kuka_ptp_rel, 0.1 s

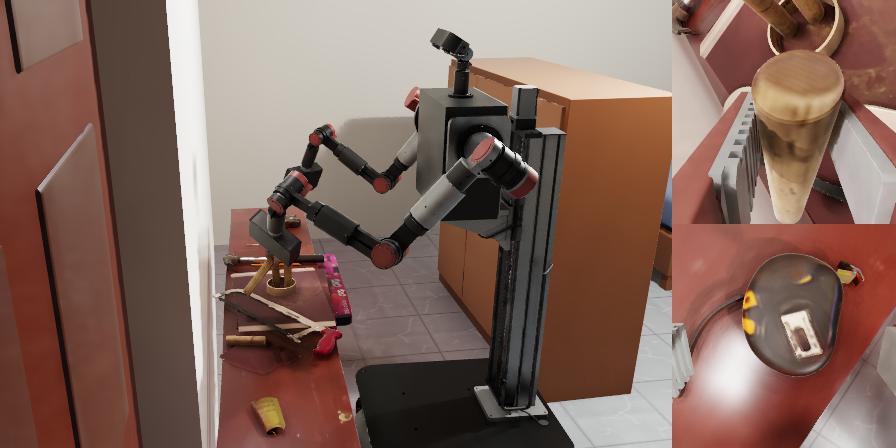R joints 121 -67 -65 -85 -5 98 20, 428 -653 94, 27 -36 -89, -80 -60 -1, 70. L joints -129 -100 117 -76 -43 87 95, 512 55 167, 5 -66 -75, -72 49 -49, 23. Camera 514 1775 889, -9 -93 -34, -99 10 0

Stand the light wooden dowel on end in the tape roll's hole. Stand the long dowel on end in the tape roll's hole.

R: GRIP(69.7)
L: PTP_REL {A1 -1.24, A2 -2.43, A3 -3.89, A4 5.74, A5 -1.62, A6 -1.69, A7 -3.21}
L: GRIP(13.0)
